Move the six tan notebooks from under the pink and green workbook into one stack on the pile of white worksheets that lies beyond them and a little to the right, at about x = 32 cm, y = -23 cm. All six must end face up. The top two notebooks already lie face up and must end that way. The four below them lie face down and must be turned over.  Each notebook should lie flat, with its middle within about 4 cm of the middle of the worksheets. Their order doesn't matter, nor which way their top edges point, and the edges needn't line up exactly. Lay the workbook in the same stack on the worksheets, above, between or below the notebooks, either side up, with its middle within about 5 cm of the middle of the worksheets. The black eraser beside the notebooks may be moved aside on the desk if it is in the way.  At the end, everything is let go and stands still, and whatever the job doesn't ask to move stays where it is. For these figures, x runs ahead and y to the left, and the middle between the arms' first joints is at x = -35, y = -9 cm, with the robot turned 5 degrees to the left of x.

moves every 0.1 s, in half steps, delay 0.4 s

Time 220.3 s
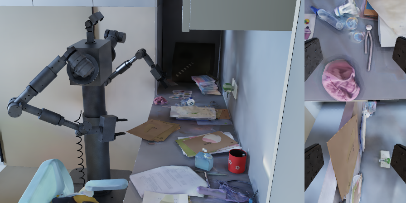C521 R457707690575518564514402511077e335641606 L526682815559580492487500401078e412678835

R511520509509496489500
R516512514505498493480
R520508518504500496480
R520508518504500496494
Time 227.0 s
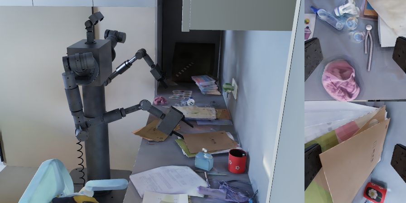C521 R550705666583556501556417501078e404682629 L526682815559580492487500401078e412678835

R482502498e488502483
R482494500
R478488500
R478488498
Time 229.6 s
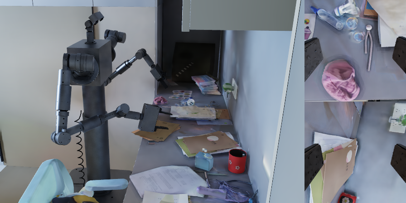C521 R518692676589528535523404519078e386673586 L526682815559580492487500401078e412678835

R416518501503482510500e489458459
R468508498498492504500e496482484
R494502499
hold
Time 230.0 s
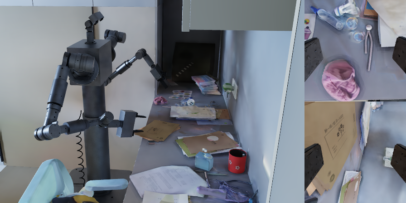C521 R482701684570529565520404522078e379657562 L526682815559580492487500401078e412678835

hold
hold
R498510498505502493500
R494522497511506489500
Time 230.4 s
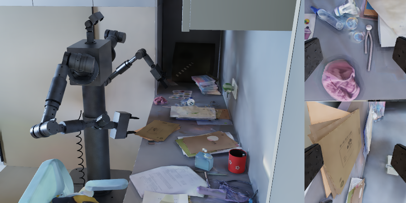C521 R474702685565531569521405522078e377652558 L526682815559580492487500401078e412678835

R492526497511506489500
R492520499509504495500
R494518499509506493500
R493524495509506489500
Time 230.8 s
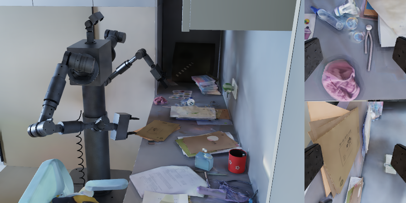C521 R474703684567527569518404520078e372652562 L526682815559580492487500401078e412678835

R493524495511506489500
R498518496509506493500
R502518504509504493493
R509522509509504491493
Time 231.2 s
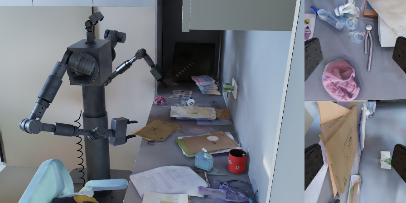C521 R472708683571517569511401512078e358654577 L526682815559580492487500401078e412678835

R511518509509504491500
R515512512506502495489
R520506516504500498489
R520504518504500496500
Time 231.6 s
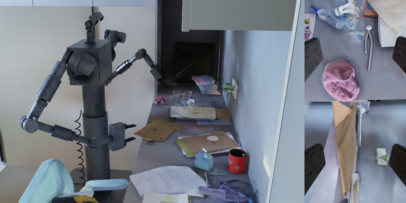C521 R472713683574508567506400506073e353656589 L526682815559580492487500401078e412678835

R522506518502502496489
R522504518502500498489
R520504516502500498500
R511506509502500498482
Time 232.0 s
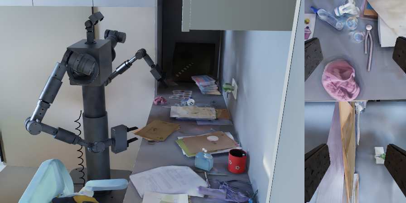C521 R475716686575502566502400501062e356661595 L526682815559580492487500401078e412678835

R504508504502500500482
R502508500500500500477
R502508500500500500481
R500508500500500500477
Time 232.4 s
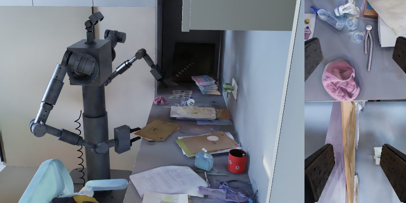C521 R479717689575500566500400500046e359664598 L526682815559580492487500401078e412678835

R500508500500502500481
R502504500500502500493
R502500500500500500493
R500488498500500500493
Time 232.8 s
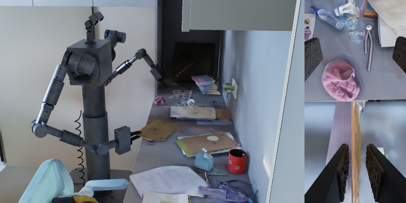C521 R479719690575500566500400500013e360665599 L526682815559580492487500401078e412678835

R500478498
R500470500
R500470500
R500470500
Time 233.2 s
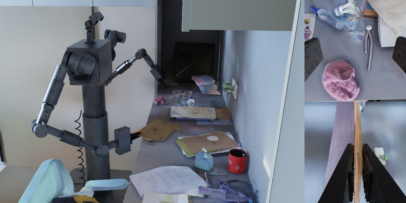C521 R479719690575500566500400500007e360665600 L526682815559580492487500401078e412678835

R500480498
R500478500
R500474500
R500472498
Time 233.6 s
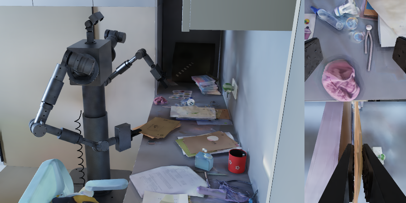C521 R480713690575500566500400500007e359664598 L526682815559580492487500401078e412678835

R500472500
R500472500
R500478500
R500478498
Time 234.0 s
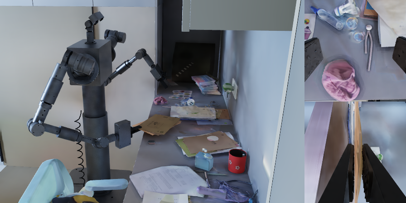C521 R480708690575500566500400500007e357662596 L526682815559580492487500401078e412678835

R500474498
R500472500
R500472500
R500470500
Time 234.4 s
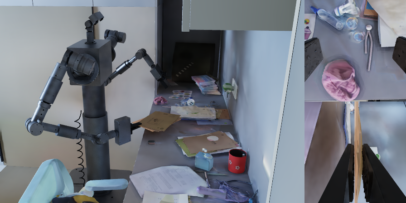C521 R480703690575500566500400500007e356660593 L526682815559580492487500401078e412678835

R500478500
R500490500
hold
hold
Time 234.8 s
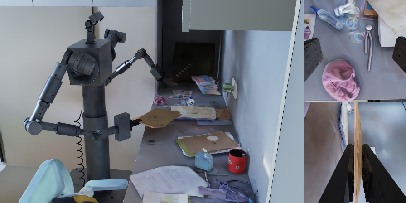C521 R480697690575500566500400500007e356659591 L526682815559580492487500401078e412678835

hold
R504498498502500500494e502500498
R509494491507500505494e505500491
R514490484513502511494e510500483
R522484477520502516494e513500476
R529480473525502521494e517500472
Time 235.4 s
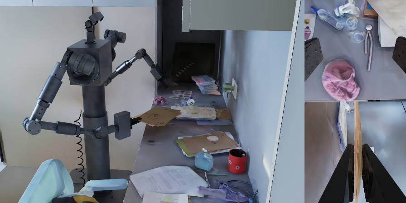C521 R480695690575500566500400499007e355658590 L526682815559580492487500401078e412678835

R534476466529504523494e523500467
R536472464533504525494e526500463
R540466463537502528494e530498458
R540462465540502530494e532498458
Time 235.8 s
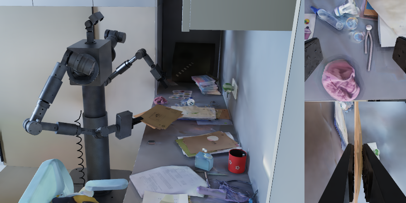C521 R483693686576500565511401487007e358658586 L526682815559580492487500401078e412678835

R540458465542502532494e535496456
R538458466544500531494e535494456
R537456470544500531494e537492456
R535456472542500532494e536490458
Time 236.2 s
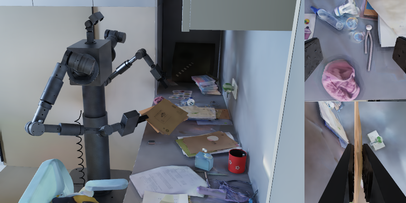C521 R491686678578499563530413461007e363658578 L526682815559580492487500401078e412678835

R532456476542498532494e536490460
R528458481540498530494e534488464
R524458483537498526494e532488466
R519464488531498525494e527488471
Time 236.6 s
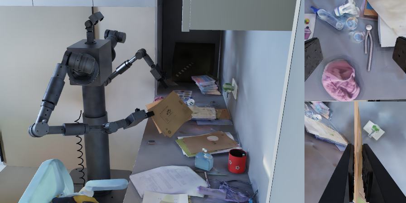C521 R499678672579498561548441435007e370657569 L526682815559580492487500401078e412678835

R515470490526498521494e524490477
R511476493522498516494e518492482
R509484495515498512494e515494486
R506490497509498507494e509496491
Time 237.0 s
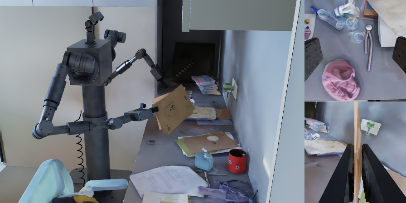C521 R505669668579497561559474423007e377654562 L526682815559580492487500401078e412678835

R502496500e504498498
hold
hold
hold
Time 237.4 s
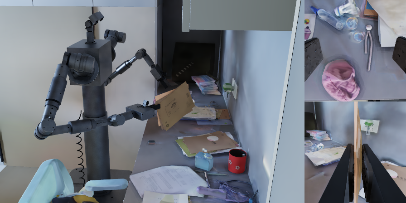C521 R507664666578497562562492422007e381653558 L526682815559580492487500401078e412678835

hold
R504502498502502502494e498502502
R513506491507504507494e501506506
R528512483516506516494e505512509
R542520475525510521494e510518515
R551526470529512525494e512522519
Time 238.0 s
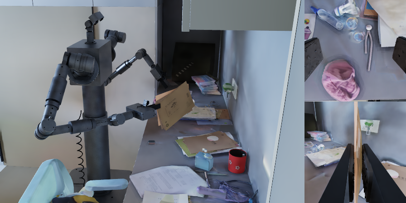C521 R507664666578497562562494422007e381653558 L526682815559580492487500401078e412678835

R558530463538514532494e515524523
R564532459542516534494e517528526
R566536458546518535494e517530528
R566540457550520537494e520530532
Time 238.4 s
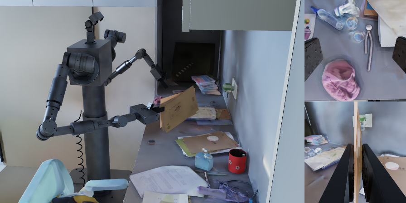C521 R514668662582500557557513419007e382655560 L526682815559580492487500401078e412678835

R565542455555522538494e520530532
R560544457557522538494e522528532
R554544462556520534494e522526532
R551544466554520532494e521524530
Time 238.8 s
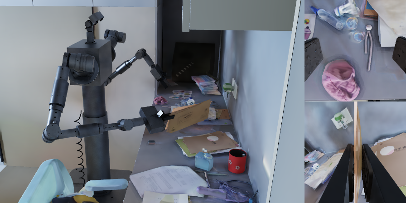C521 R528676653588505547537553424007e386661565 L526682815559580492487500401078e412678835

R543544469554520530494e519522530
R536538476547518525494e517518526
R532536478541516522494e517516524
R523528485534512516494e512512521
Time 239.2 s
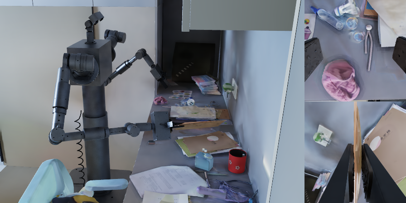C521 R540686644593513535506587451007e390667572 L526682815559580492487500401078e412678835

R515522490526508513494e510508515
R509512495515506508494e507506507
R504504498506502503494e502502504
R500500500
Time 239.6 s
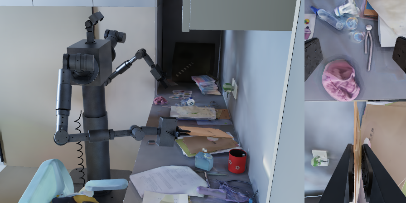C521 R548694638594519529485597483007e394671577 L526682815559580492487500401078e412678835

hold
hold
hold
hold
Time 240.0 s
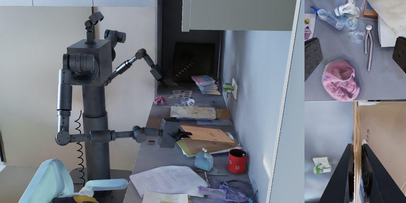C521 R549696637594521528480598493007e395672579 L526682815559580492487500401078e412678835

hold
R500510500
R500518500
R504520500495500511514
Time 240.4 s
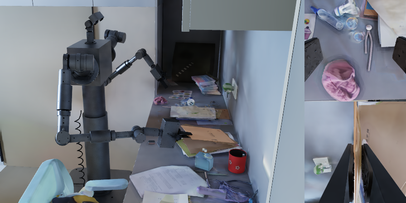C521 R549696638594522528479598494007e395672579 L526682815559580492487500401078e412678835

R504516502492500521513
R506516499493502525524
R508514503493500525519
R513514505493500525524
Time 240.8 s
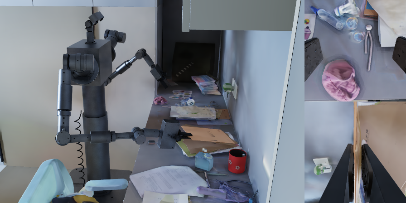C521 R550698637593523527478597494010e395672580 L526682815559580492487500401078e412678835

R512516503493500525519
R515516504493500525524
R515518506492500523520
R498508502495500513505
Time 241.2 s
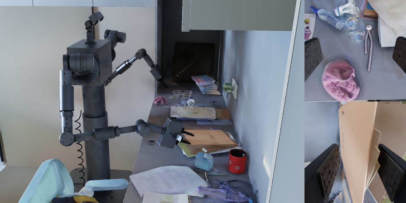C521 R551702638587542525460591488046e400674582 L526682815559580492487500401078e412678835

R479500496
R473502491
R473502491
R473502491
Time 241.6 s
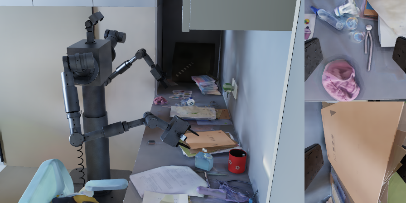C521 R553705638579557522446582484078e410676584 L526682815559580492487500401078e412678835

R483502496
R485494496
R481486494
R481488494
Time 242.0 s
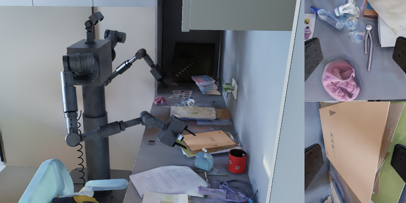C521 R548705638579557522445582484078e406675583 L526682815559580492487500401078e412678835

R485484496
R490476497
R492474497
R492474497
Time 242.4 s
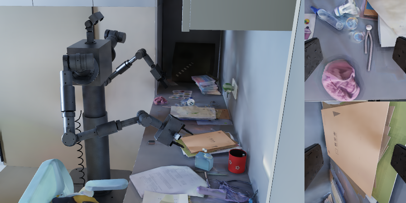C521 R545703637579557523446582484078e403674582 L526682815559580492487500401078e412678835

R492476499
R492476499
R492474497
R496486498
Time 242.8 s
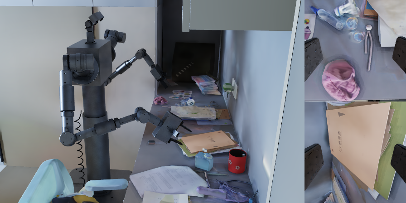C521 R542698636579557523445582484078e401674581 L526682815559580492487500401078e412678835

hold
hold
hold
hold
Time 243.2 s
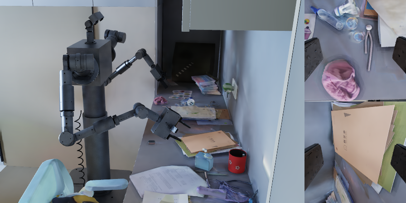C521 R541692635579557523446582484078e401673580 L526682815559580492487500401078e412678835

hold
hold
hold
hold
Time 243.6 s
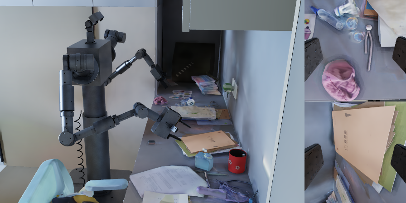C521 R541692635579557522446582484078e401673580 L526682815559580492487500401078e412678835

hold
hold
hold
hold
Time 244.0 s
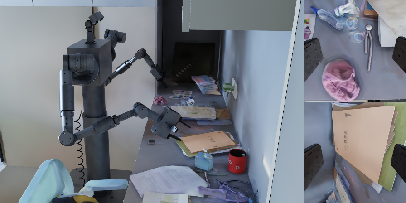C521 R541692635579557522445582484078e401673580 L526682815559580492487500401078e412678835

hold
hold
hold
hold
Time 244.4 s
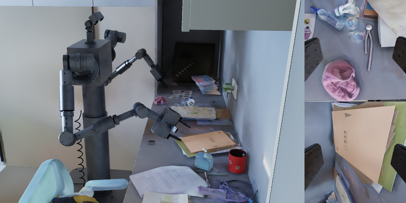C521 R541692635579557522445582484078e401673580 L526682815559580492487500401078e412678835

done
